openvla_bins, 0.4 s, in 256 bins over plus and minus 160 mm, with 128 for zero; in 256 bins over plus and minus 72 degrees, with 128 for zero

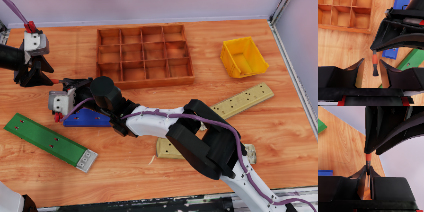R -281 -69 679, -93 -33 18, 23 -87 -43, 10. L -314 -88 651, 69 13 72, 23 90 -38, 39. Camera 697, 2 -46 -89

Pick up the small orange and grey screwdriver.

128 128 129 122 125 128 0 128 128 128 129 134 126 116
